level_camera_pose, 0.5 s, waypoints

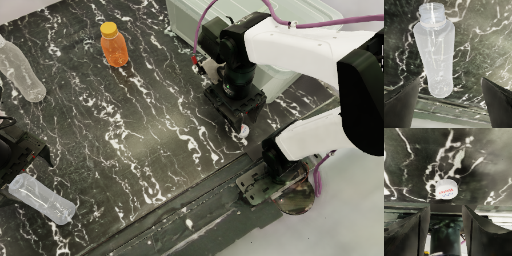R 114 659 364, 1 100 0, 78 -1 63, 43. L -322 622 213, -8 99 10, 50 -4 86, 81. Camera 705, 0 88 47, 100 0 0
R529665341501600500578499563043 L419656303492599510550496586081

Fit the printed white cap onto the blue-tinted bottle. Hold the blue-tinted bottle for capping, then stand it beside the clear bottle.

R529665341500600500578500563043 L420655299493600504549500587081
